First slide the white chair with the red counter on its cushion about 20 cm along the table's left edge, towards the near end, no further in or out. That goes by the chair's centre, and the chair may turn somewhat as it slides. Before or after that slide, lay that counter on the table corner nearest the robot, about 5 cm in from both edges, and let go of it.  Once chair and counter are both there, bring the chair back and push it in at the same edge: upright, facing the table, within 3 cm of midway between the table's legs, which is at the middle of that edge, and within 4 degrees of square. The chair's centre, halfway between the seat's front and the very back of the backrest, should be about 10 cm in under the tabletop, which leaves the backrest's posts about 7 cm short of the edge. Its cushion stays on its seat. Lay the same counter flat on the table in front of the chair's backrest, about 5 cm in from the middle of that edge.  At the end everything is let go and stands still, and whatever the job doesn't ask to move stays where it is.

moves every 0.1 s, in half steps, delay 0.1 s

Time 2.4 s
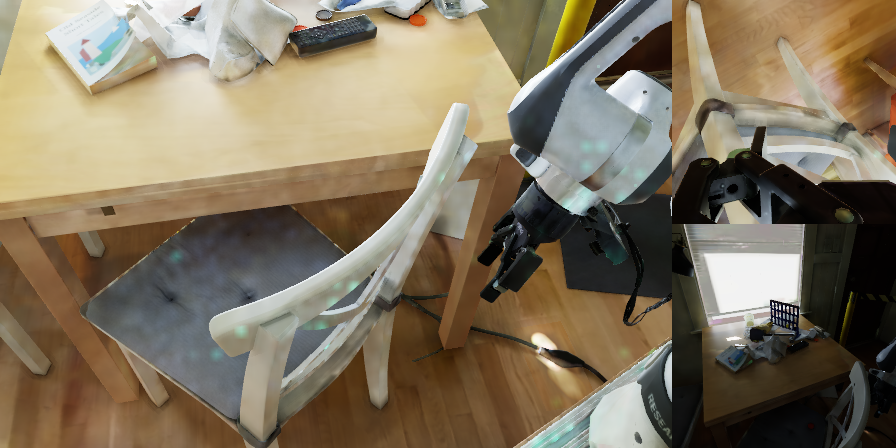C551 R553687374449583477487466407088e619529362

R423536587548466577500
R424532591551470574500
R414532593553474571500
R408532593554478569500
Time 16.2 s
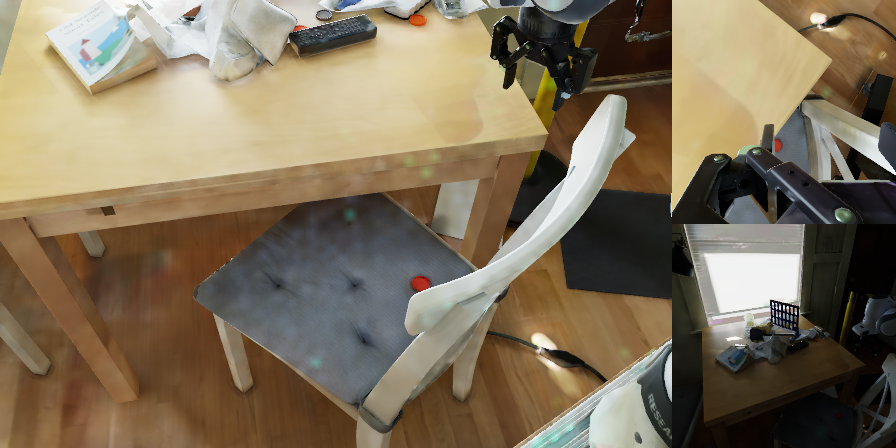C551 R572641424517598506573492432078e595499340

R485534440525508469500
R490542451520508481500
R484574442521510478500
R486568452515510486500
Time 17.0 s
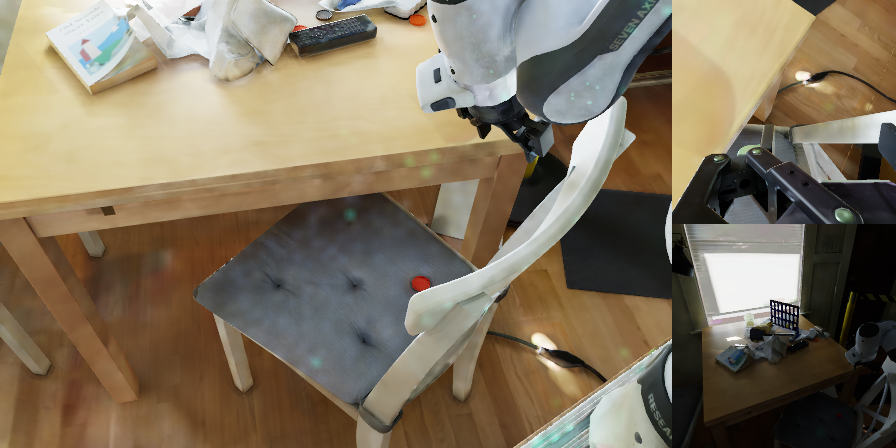C551 R565657410540588527568491428078e584503348

R485650487505512497500e474606620
R484644494505512497500
R481634497505512497500
R480630495505510497500
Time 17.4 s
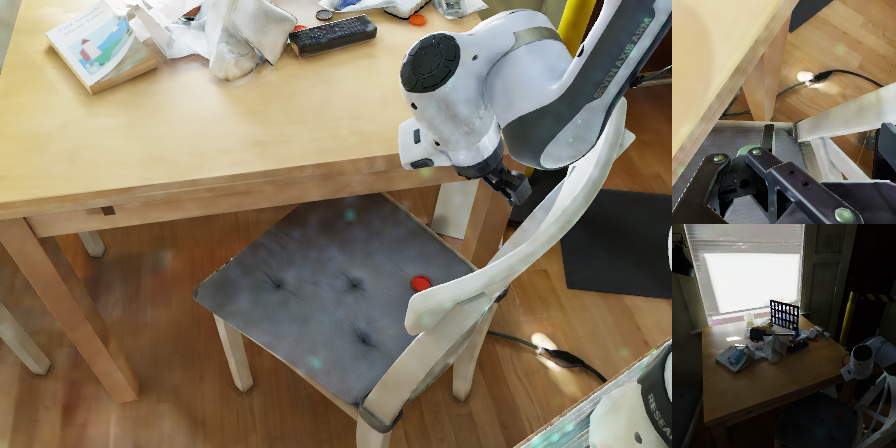C551 R562673408542586529566492425078e581513360

R475626492505510497500
R472626488507510496500
R466622486507510496500
R458620481507508496500
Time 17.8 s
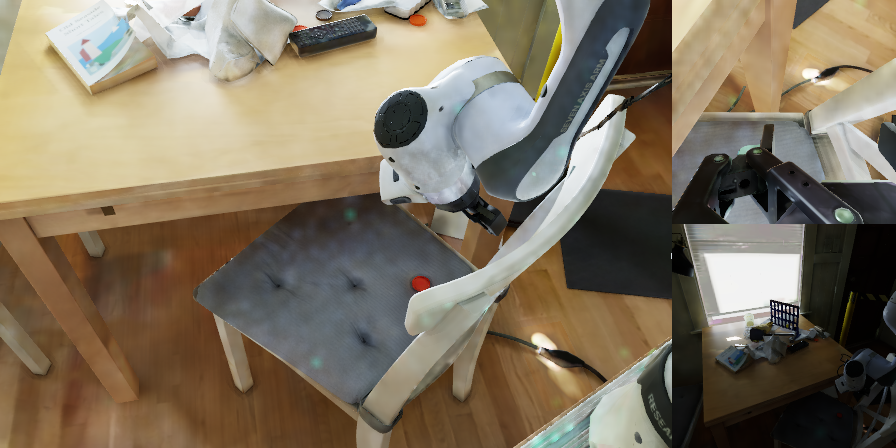C551 R557688407545584531564494423078e575526370

R452616479509508494500
R449614478509508494500
R444610475511508493500
R442608475511508493500e419614516
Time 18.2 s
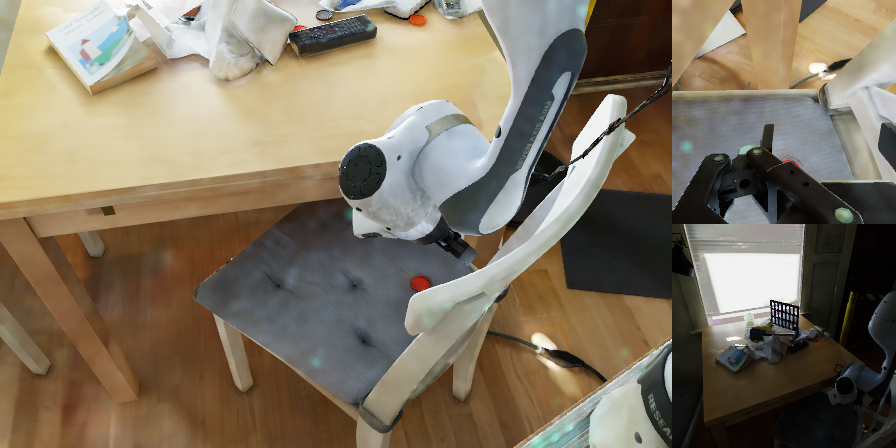C551 R548701404547581534562497422078e567540375

R445602477509508494500e421610507
R449598478508508492500
R467588482506508492500
R480580484504508493500
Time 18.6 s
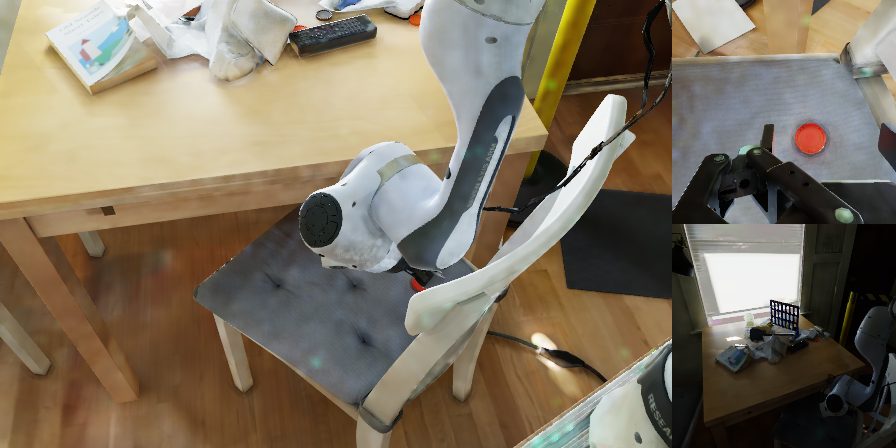C551 R537712401548578539562500422078e556552376

R501568487502510493500
R517556492500510494500
R525540492499510494500
R525530492497508497500
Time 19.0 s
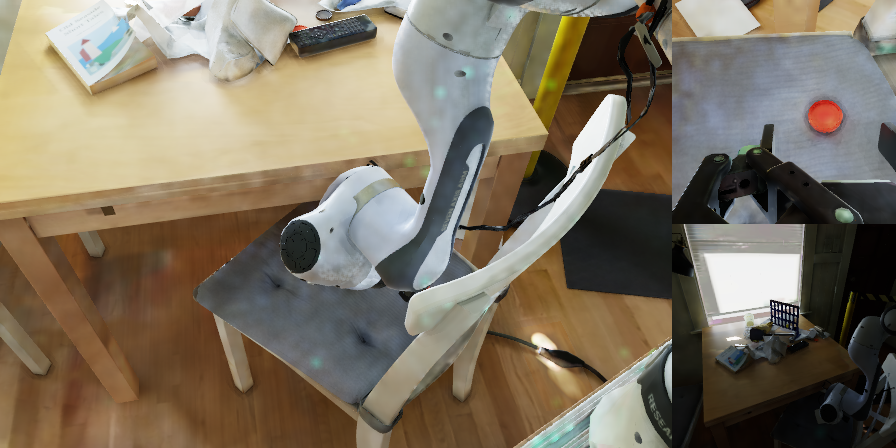C551 R533719401550576541562502421078e551561376

R524522488497508497500
R521518486497508497500
R521518485497506497500
R522518482497506497500
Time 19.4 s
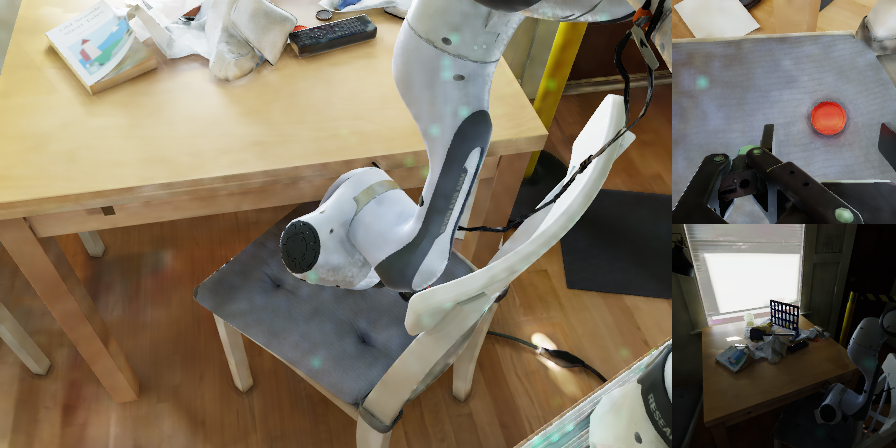C551 R534720402550576541561502421078e551562376

R521518485497506497500
R514514488
R507508496
hold
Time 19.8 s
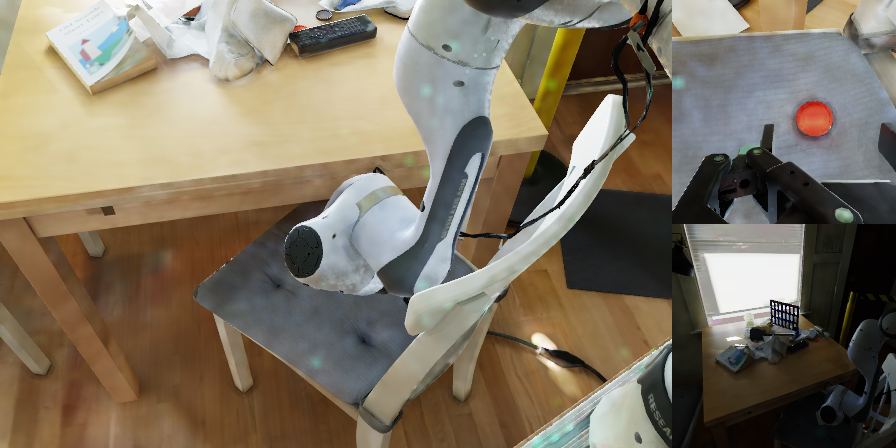C551 R536722400552576538559500419078e551563376

hold
R499496502
R498496500
R500496498
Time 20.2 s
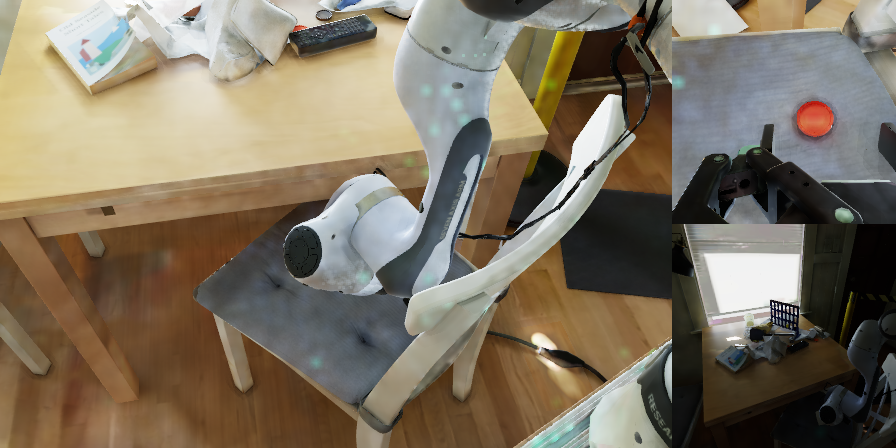C551 R536722400553576538559500419078e551564376

R500496498
R500496498
R500496498
R500496498
R500496498
R500496498
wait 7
R507504502500500500479
R510512508500500500479
R520528516500500500482
R531544523500500500493
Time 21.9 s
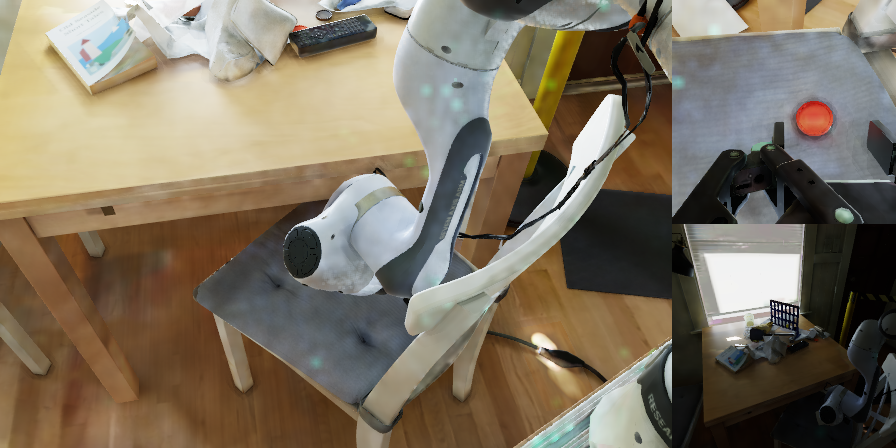C551 R537722400553576538559500419056e551564376

R533552527
R528562528
R516560523
R507556519497496505500
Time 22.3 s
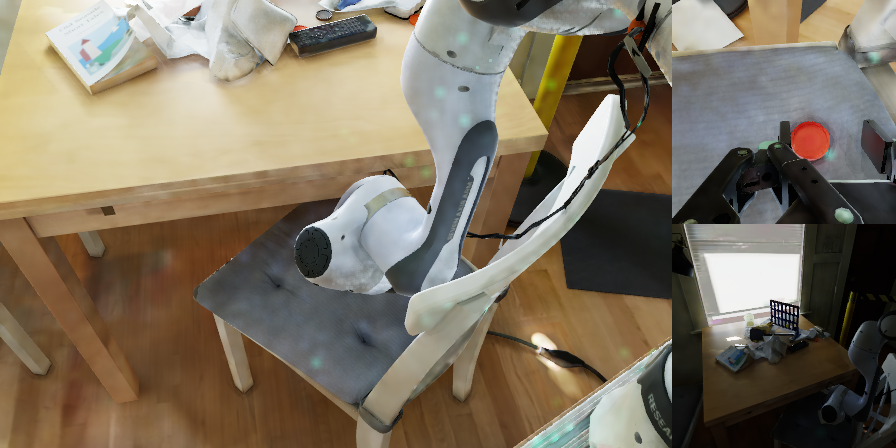C551 R542725402555574538558499418056e552566377

R498546515498496507500
R493538514498496507500
R491532513498496507500
R493530512497496505500
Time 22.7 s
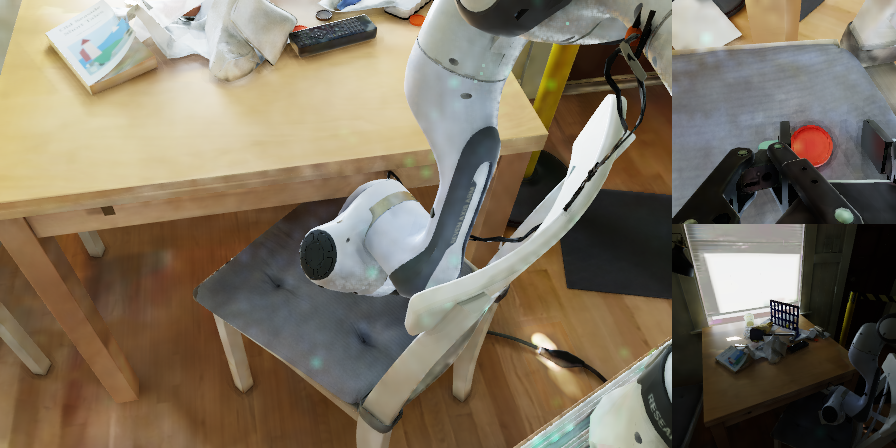C551 R543727403555574538557499418056e553568377

R493530512497496505500
R494530510497496505500
R496528509
R500522506
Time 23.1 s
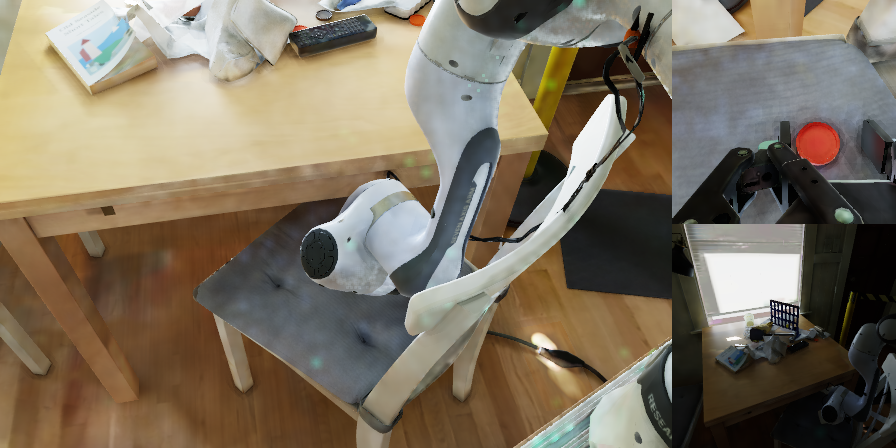C551 R543729404554575538558500419056e553569377

R499514502
R499504502
hold
hold
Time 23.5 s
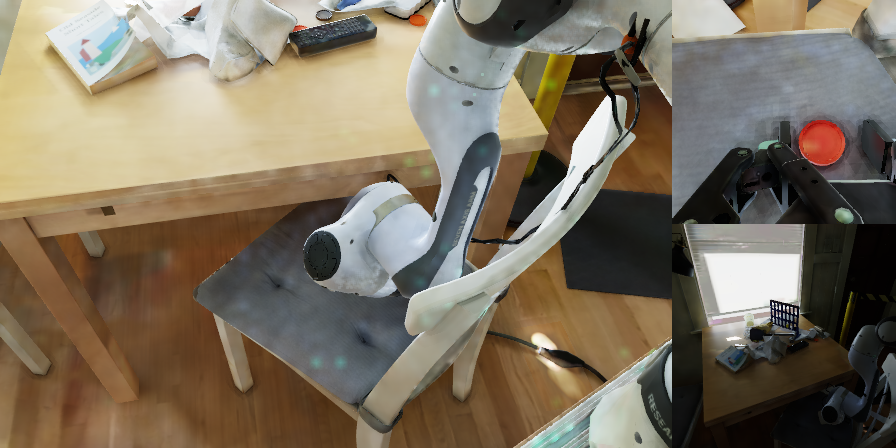C551 R543731404553576538559500419056e553571377

R498500500500500500460
R498500500500500500460
R498500500500500500460
R499504496500500500460
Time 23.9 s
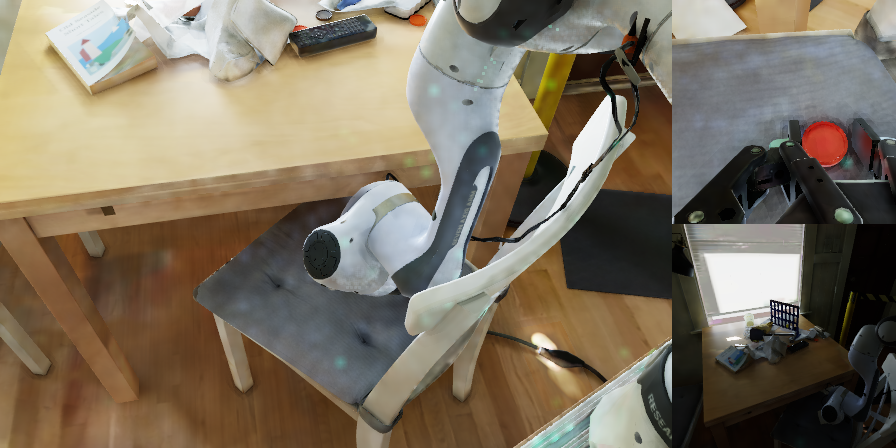C551 R542730405553576538559500419038e553571377

R500506494500500500467
R500506494500500500471
R500504494500500500471
R500504494500500500471
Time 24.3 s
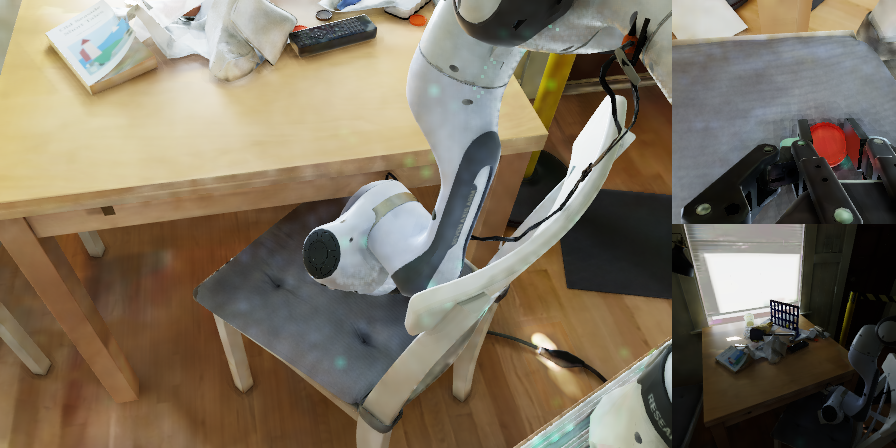C551 R542731405553576538559500419030e554570377

R500504494
R500504494
R500504494
R500502494
R500502494
R500502494
R500502494
R500502494
R500502494
R500502494
R500502494
R500502494
R495492489
R490484484
R496450474499506502490
R499418463497510505490
R527380458496520507490
R560348460494528510490
R593324475494532508490
R612310485491534506490e591298477
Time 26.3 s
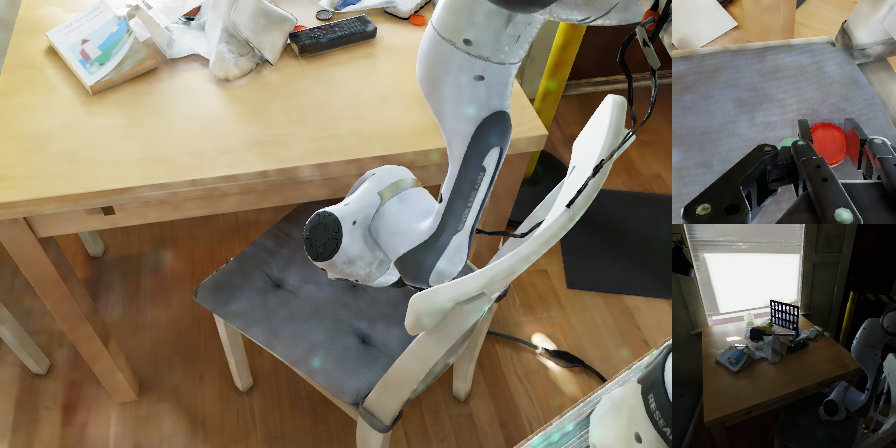C551 R544722402552579533554499416030e558561378

R612302493491532504490e589298459
R605300499490528500490
R589302503493520498490
R576306506495516495490
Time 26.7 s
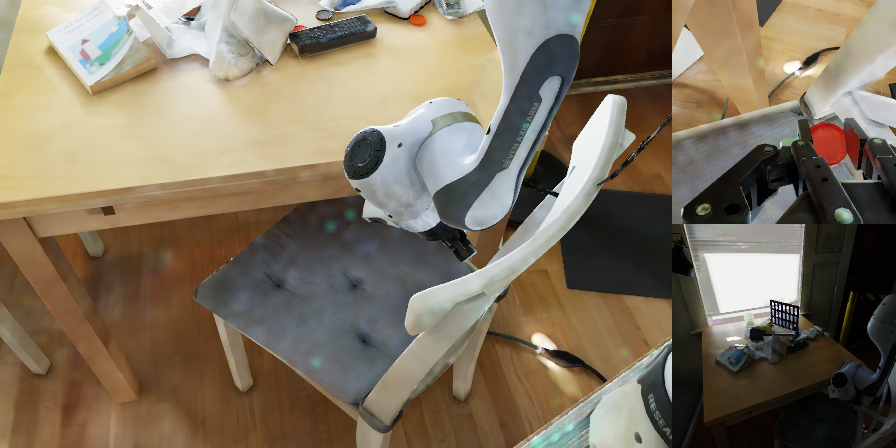C551 R560697406554582519538497408030e571537375

R562312507499510494490
R554314511502508491490
R547316530507504488490
R540318546511502485490
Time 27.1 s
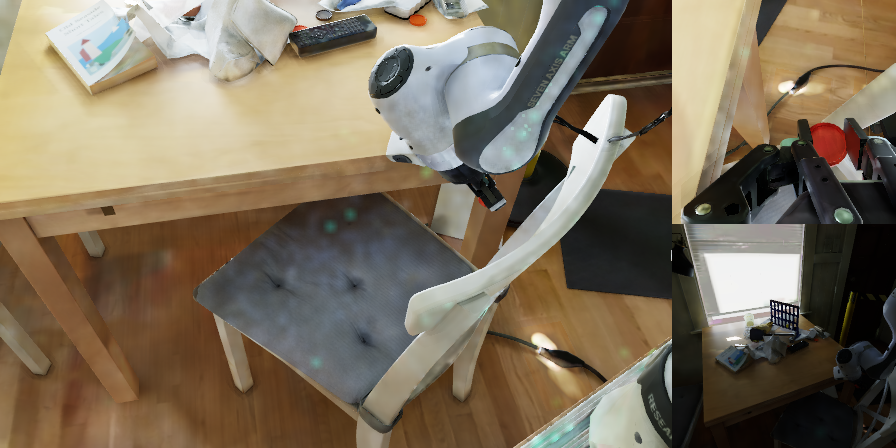C551 R566677412555582517534496406030e577522367

R530344579511500485490
R518374607509500485490
R520432613505502488490e487502499
R524484612501502489490e489536532
